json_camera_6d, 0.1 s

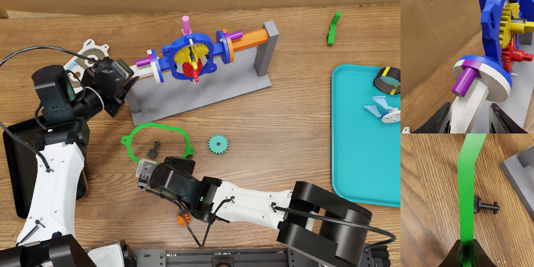R -94 86 869, -45 -27 85, 28 -95 -15, 9. L -161 -132 752, 56 -58 59, 70 71 4, 31. Camera 908, -2 -33 -94
{"right": {"position": [-0.094, 0.086, 0.869], "rotation": [-0.848, -0.171, -0.501, 0.279, -0.949, -0.148], "gripper": 0.009}, "left": {"position": [-0.161, -0.132, 0.752], "rotation": [0.447, -0.390, -0.805, 0.702, 0.711, 0.044], "gripper": 0.031}}

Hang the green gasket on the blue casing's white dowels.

{"right": {"position": [-0.066, 0.038, 0.824], "rotation": [-0.600, -0.363, -0.713, 0.644, -0.747, -0.162], "gripper": 0.000}, "left": {"position": [-0.158, -0.131, 0.752], "rotation": [0.446, -0.389, -0.806, 0.699, 0.714, 0.042], "gripper": 0.032}}
